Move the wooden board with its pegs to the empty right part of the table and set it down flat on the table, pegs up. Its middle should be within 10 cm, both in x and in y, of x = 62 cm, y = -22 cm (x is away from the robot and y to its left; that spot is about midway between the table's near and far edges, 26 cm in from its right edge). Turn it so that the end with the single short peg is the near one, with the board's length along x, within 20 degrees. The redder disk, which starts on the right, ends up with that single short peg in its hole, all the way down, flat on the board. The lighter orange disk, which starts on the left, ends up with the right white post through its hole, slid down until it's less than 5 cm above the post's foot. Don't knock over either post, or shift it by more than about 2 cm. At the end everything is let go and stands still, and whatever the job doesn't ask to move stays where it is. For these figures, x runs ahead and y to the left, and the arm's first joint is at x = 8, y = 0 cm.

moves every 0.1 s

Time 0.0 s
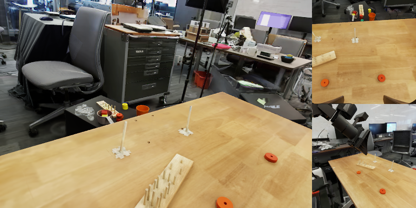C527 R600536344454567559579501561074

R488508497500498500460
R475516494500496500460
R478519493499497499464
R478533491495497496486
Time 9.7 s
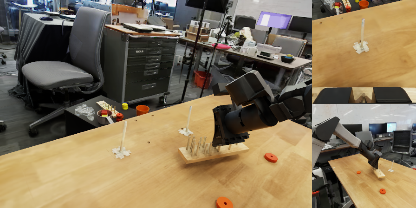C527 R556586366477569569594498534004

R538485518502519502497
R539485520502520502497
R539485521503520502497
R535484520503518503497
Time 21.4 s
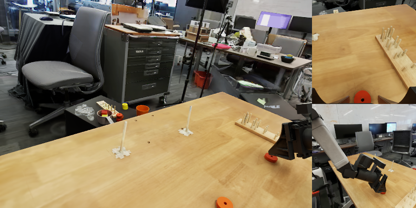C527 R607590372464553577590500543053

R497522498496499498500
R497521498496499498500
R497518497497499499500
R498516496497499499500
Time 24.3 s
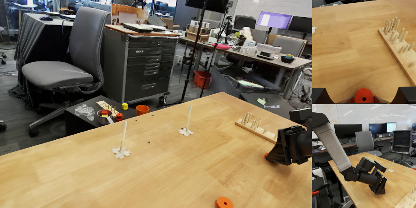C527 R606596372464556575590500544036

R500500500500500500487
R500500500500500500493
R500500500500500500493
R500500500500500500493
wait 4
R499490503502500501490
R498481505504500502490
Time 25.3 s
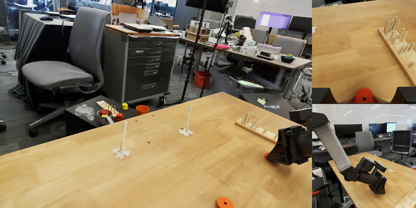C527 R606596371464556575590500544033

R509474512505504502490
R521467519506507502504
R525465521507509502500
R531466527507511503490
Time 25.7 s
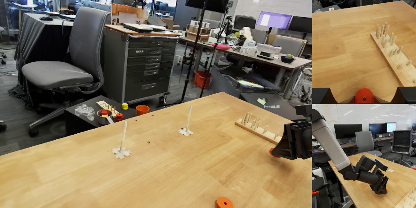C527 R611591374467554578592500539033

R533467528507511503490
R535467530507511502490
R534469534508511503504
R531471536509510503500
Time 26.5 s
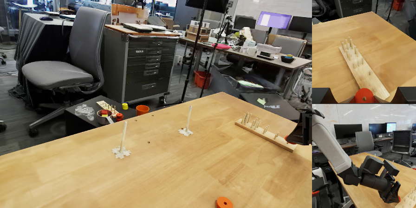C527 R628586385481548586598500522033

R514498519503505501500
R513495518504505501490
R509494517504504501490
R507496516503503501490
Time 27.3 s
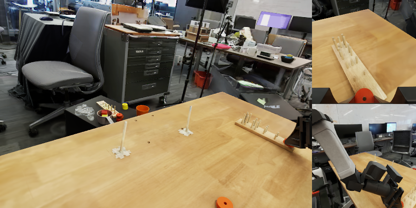C527 R630591388483547586598500520033

R506494512502502501490
R506494511502502501504
R505494511502502501500
R505494510502502501490
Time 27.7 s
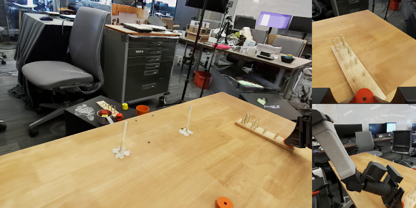C527 R631591389483547587598500519033

R505494510502502501490
R504494508
R502495506501501500504
R500496503
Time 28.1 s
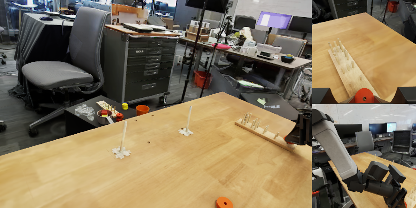C527 R632589391484545588598500518033

R500499501500501500490
hold
hold
R500501499500500500504
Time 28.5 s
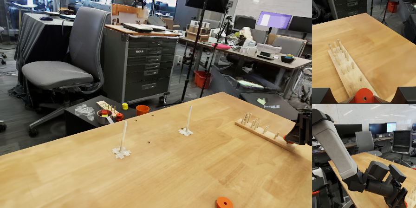C527 R632589391484545588598500518033

R501502500
R501503499499500500490
R501504499
R501503500
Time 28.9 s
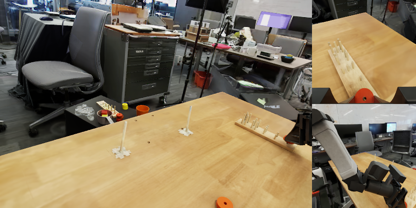C527 R632590391484546588598500518033

R501503500500500500504
R501503501
R501503501500500501490
R501502501
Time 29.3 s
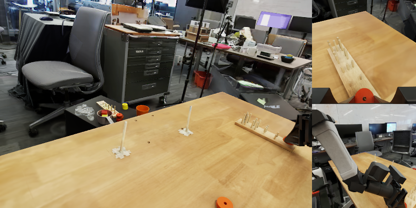C527 R632590391484546587598500518033

R500502501
R500502502501500500504
R500502502
R500503501500500500490
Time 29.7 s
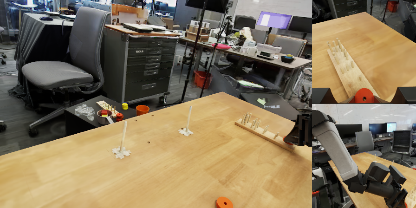C527 R632590392484545588598500518033

R500504501
R500504501
R500504500500499500504
R500504500
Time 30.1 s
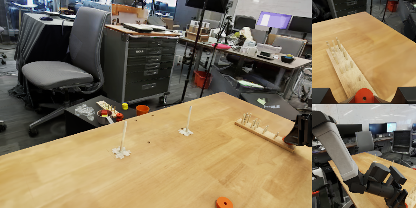C527 R632591392485546588598500517033

R500503500
R500501500501500500490
hold
hold
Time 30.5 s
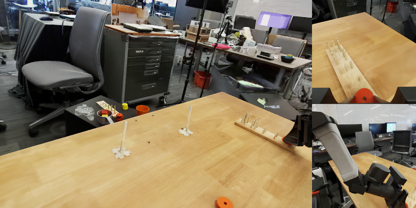C527 R632591392485545588599500517033

R500502498499500500504
R500502498
R500501498500500500490
R500501498
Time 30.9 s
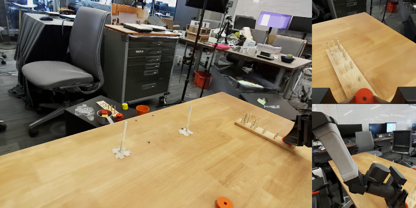C527 R632591392485545588599500517033

R500502498
R501502498499500500504
R501502498
R500502498499500500490
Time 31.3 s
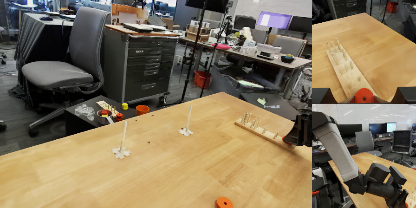C527 R632591393485544588599500517033

R500502498
R500502498
R500502498499500500504
R500501499
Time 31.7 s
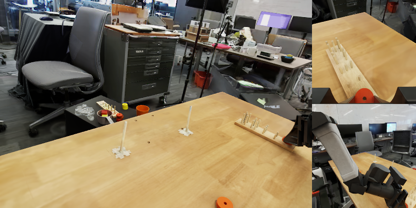C527 R632591392485545588599500517033

R500501499500500500490
hold
R500502499
R500503500500500500504
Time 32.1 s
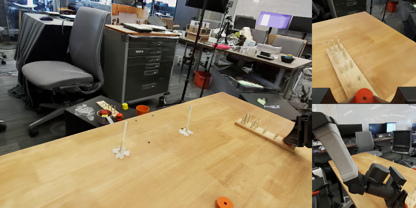C527 R632592392485545588599500517033

R500503500
R500502500500500500490
R500501501500500500521
R500500501500500500521
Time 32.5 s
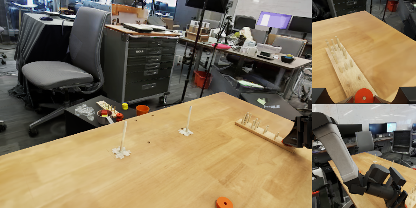C527 R632592392485546588599500517047

R500500501500500500514
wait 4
R499491503503500501500
R499482505505500501500
R499475507506500501500
R499467508508500502500
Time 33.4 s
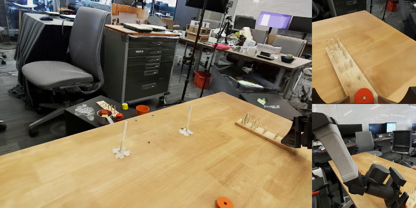C527 R632592392485545588599500517053

R488466497508496502500
R477468486507491501500
R470476477505489501500
R463480472504486500500
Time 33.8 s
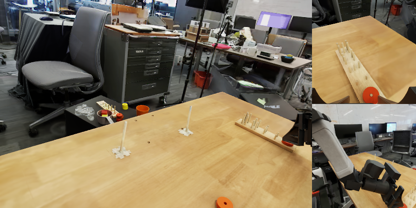C527 R628587387479543588597501523053

R462481470504486500500
R463479470504486500500
R472481480505489499500
R473483479504489499500
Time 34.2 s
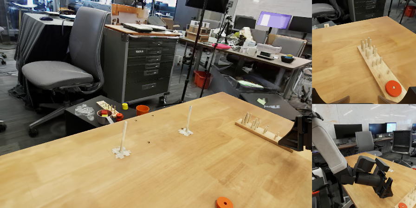C527 R617585378468543585594501535053

R472485475504488499500
R466485469504486499500
R473485477504489500500
R474486476503489500500
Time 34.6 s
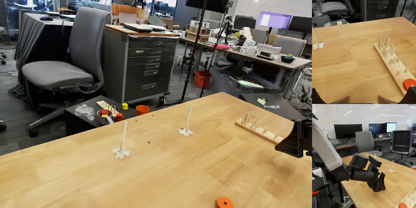C527 R609584370459543580589501545053

R473487474503489499500
R467487468503487499500
R474487477504490500500
R476489477504490500500
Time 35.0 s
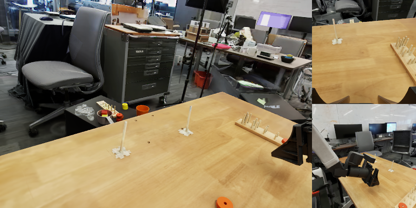C527 R600583361450544575584501555053

R474490474503490500500
R468489469503488500500
R476488477504491500500
R478490477504491501500
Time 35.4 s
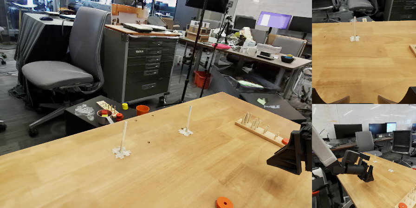C527 R591583352441544568576501565053

R476492474503491500500
R470492469503489500500
R477490478504492501500
R479491479503492501500
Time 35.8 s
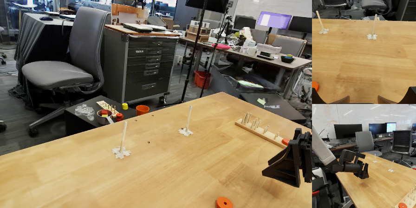C527 R582584343434545560568501573053

R477493476503492501500
R470494470503490501500
R477494477502492501500
R477496479502493501500
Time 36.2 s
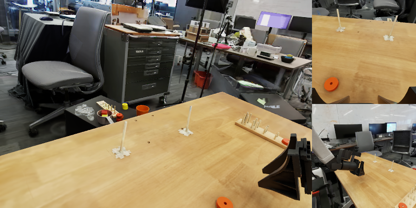C527 R574584334428545553559500581053

R475498479502493501500
R472498476501492502500
R473495480502493502500
R480490491502496503500
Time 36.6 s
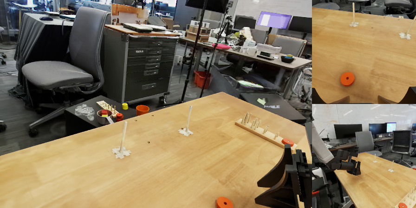C527 R569587326424547545551500586053

R480488494503497504500
R480488495503497504500
R479490492502497503500
R481489494502497503500
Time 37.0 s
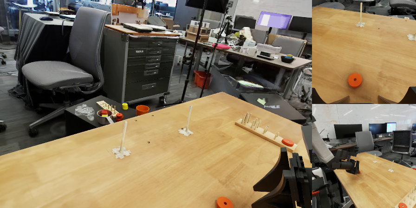C527 R565588323422547542547500588053

R483488496502498504500
R484490496502498503500
R484491495502498503500
R483489496502498504500
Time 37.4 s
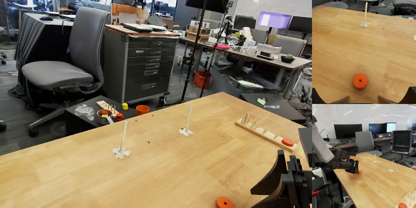C527 R563588320421547539545500589053

R484488497502498504500
R486488500502499504500
R488488500502500504500
R489488501502500504500
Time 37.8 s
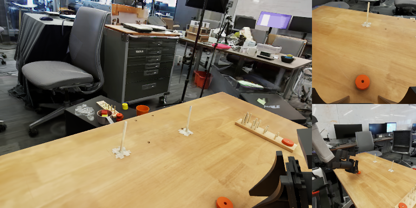C527 R562588320421547539544501590053

R489488501502500504500
R490488502502500503500
R490488501502500503500
R491490501502500503500
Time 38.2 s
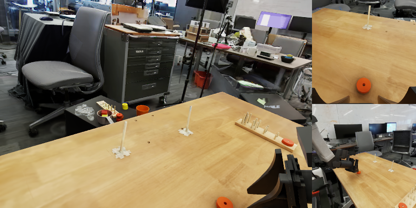C527 R560587320420545539544501590053

R495493501
R498496502
R499497501
R499497501
R499497501
R499498500
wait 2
R493506503
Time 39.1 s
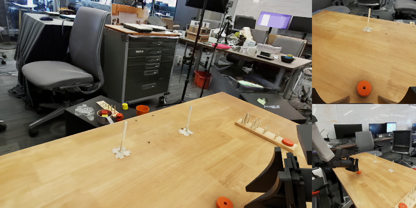C527 R559585320419543540544500590053

R487512506
R488515506
R493521503499500497500
R494519503
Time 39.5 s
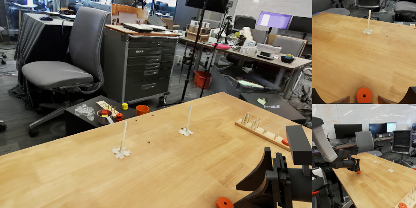C527 R555588322418542540544500590053

R493519503
R495517502
R497516501
R498515501
